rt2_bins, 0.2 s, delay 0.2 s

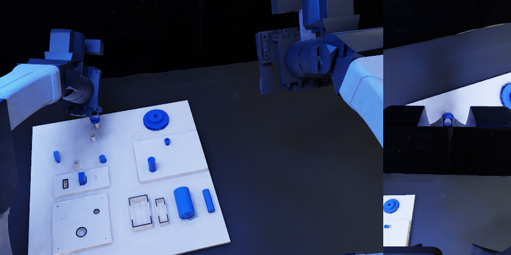R 337 -247 228, 74 2 -68, 2 -100 0, 74. L 474 129 63, 57 -15 -81, -24 -97 0, 12. Camera -122 5 725, 61 -11 -78, -18 -98 0

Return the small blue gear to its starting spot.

0 128 128 128 128 128 128 0 120 110 127 128 128 118 255
